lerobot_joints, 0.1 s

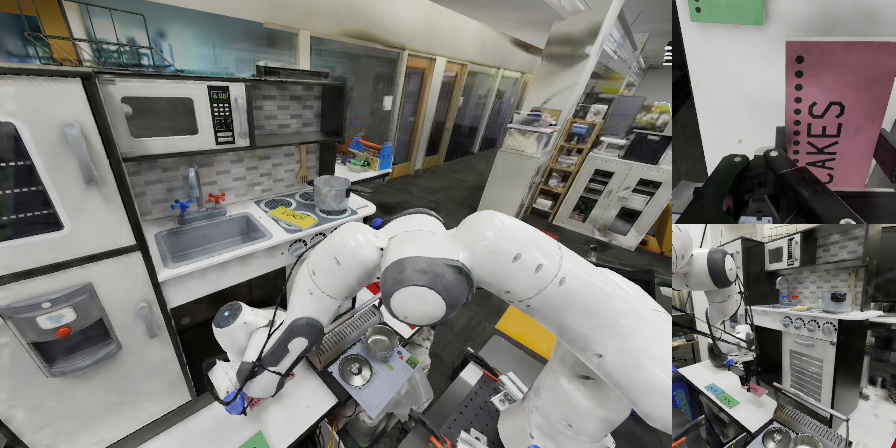R joints 37 64 -2 -85 -12 140 131, 540 347 97, 0 -21 -98, 100 7 -2, 64. Camera 79 524 907, 66 -58 -48, -63 -77 6
{"j1.pos": 37.2, "j2.pos": 64.4, "j3.pos": -2.1, "j4.pos": -84.5, "j5.pos": -12.1, "j6.pos": 140.4, "j7.pos": 130.5, "grip.pos": 73}

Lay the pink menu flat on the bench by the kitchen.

{"j1.pos": 37.5, "j2.pos": 71.9, "j3.pos": -2.5, "j4.pos": -76.0, "j5.pos": -11.2, "j6.pos": 139.7, "j7.pos": 132.1, "grip.pos": 28}
